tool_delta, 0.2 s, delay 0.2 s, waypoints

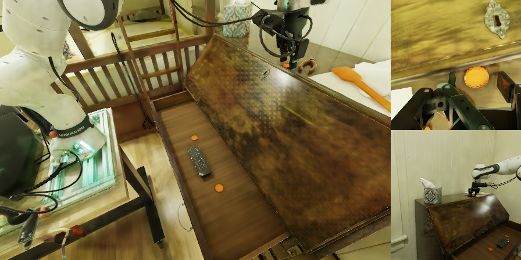R 305 265 559, 22 97 3, -13 0 99, 56. Camera 536, -7 72 69, 100 9 0

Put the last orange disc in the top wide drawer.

R500500507500498501499
